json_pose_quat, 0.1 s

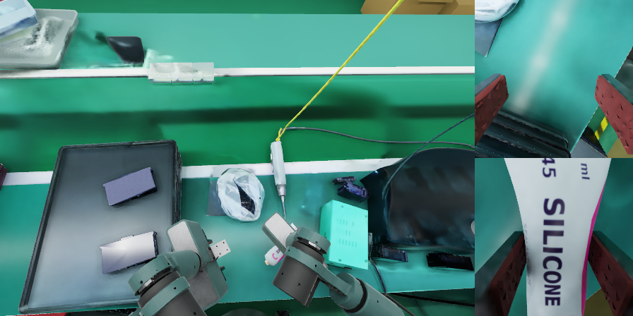R 436 -76 89, 3 -5 -100, -79 -62 0, 36. L 421 106 157, 11 -23 -97, -90 -43 0, 57. Camera 396 74 759, 42 -5 -91, -5 -100 4
{"right": {"position": [0.436, -0.076, 0.089], "rotation": [0.014, 0.900, -0.436, 0.023], "gripper": 0.036}, "left": {"position": [0.421, 0.106, 0.157], "rotation": [0.070, 0.839, -0.529, 0.107], "gripper": 0.057}}

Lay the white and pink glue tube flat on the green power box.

{"right": {"position": [0.441, -0.115, 0.129], "rotation": [0.010, 0.936, -0.351, 0.025], "gripper": 0.022}, "left": {"position": [0.420, 0.106, 0.157], "gripper": 0.058}}
